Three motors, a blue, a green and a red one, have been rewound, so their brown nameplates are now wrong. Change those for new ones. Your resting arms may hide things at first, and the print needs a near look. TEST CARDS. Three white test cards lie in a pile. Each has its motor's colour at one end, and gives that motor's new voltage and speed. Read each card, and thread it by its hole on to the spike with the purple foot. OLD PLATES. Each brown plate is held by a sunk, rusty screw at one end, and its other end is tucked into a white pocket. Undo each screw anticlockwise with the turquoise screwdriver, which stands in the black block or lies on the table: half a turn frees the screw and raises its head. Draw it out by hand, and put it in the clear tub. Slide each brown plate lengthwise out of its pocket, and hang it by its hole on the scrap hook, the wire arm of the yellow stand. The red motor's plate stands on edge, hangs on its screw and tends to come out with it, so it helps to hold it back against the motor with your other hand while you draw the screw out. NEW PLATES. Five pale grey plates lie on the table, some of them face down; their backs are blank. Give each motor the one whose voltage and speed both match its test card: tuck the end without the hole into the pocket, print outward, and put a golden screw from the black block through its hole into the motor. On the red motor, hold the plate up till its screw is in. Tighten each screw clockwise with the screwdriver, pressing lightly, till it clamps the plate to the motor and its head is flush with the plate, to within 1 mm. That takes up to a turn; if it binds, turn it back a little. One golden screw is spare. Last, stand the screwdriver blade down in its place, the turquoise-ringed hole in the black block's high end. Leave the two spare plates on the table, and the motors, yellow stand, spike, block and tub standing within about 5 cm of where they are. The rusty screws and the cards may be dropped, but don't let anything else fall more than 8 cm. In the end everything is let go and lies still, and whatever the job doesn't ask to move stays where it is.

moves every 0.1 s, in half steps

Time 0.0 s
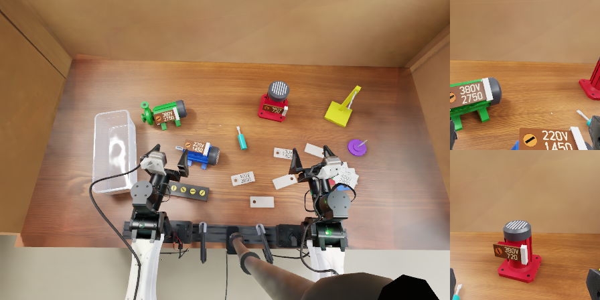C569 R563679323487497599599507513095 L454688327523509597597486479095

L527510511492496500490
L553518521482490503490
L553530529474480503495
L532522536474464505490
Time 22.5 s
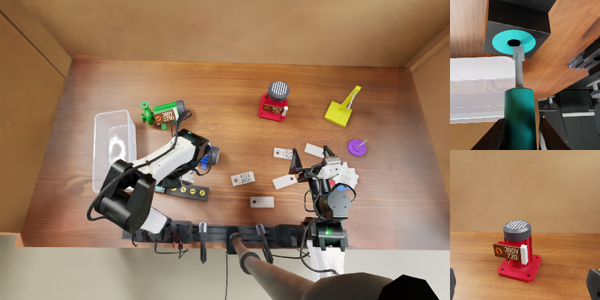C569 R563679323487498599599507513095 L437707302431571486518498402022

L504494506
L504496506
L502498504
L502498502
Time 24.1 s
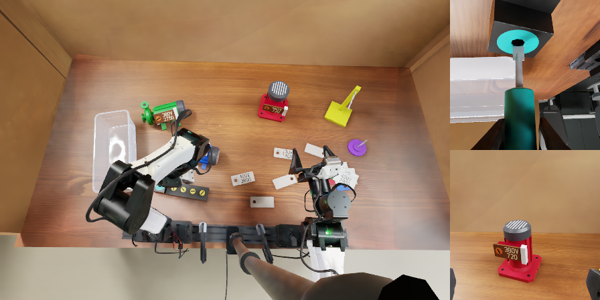C569 R563679323487498599599507513095 L438706303432572487519500402022

L500514500
L498512496
L496510494
L496510494
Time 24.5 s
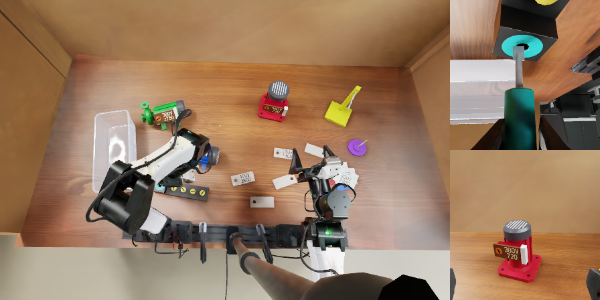C569 R563679323487498599599507513095 L438707304432573488519501402022

L496510494
L496510492
L496508492
L496506492
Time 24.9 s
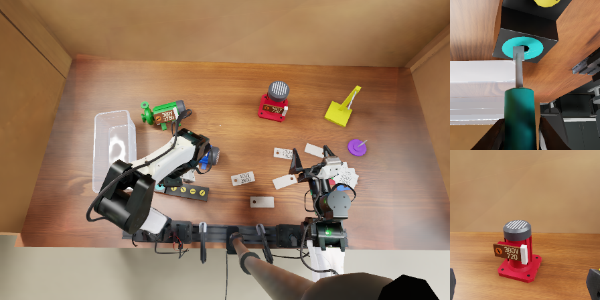C569 R563679323487498599599507513095 L438707304432573488518501402022

L496506494
L496506494
L496506494
L496506492
L496506492
L496506492
L498506494
L498506494
L498506494
L498506494
L498502494
L498498494
L498494494
L498490494
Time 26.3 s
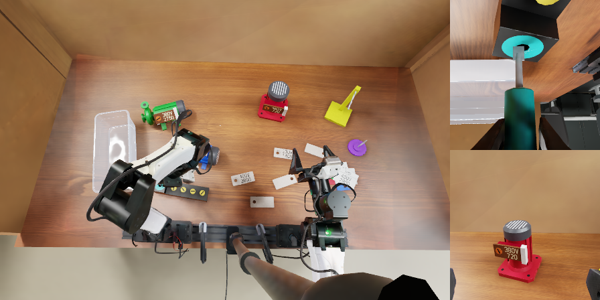C569 R563679323487498599599507513095 L438707304432572488518501402022

L498490494
L500492496
L500494498
L500494498
L500494498
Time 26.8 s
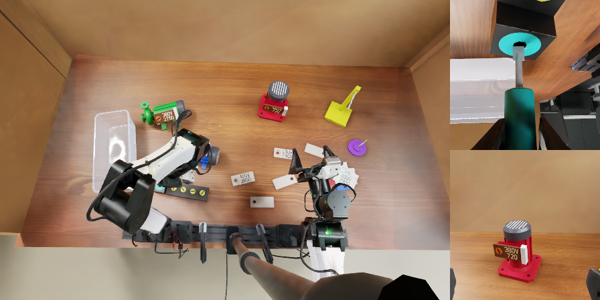C569 R563679323487498599599507513095 L437707303431572487518500402022

L500494498
L502494500
L502496502
L502496504
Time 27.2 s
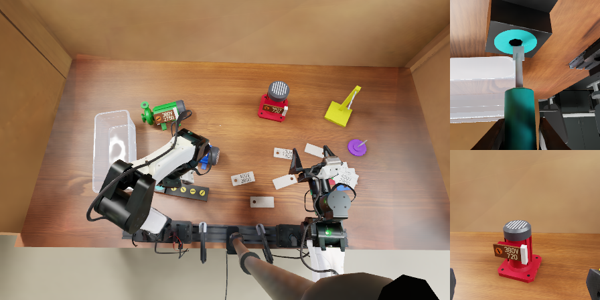C569 R563679323487498599599507513095 L437707303431571486518499402022

L502496504
L502496504
L502496504
L502498504
L502498504
L502498504
hold
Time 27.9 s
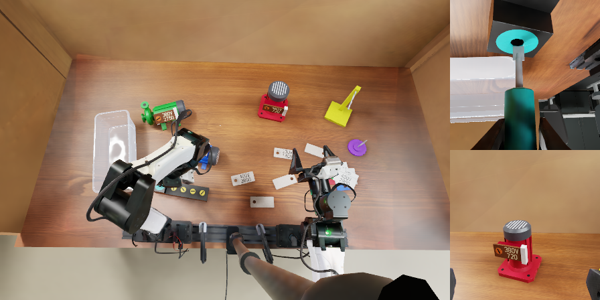C569 R563679323487498599599507513095 L438706303431572487518499402022

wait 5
L500502500
hold
hold
L500504500
L500508500
L500512500
L500514498
L498512496
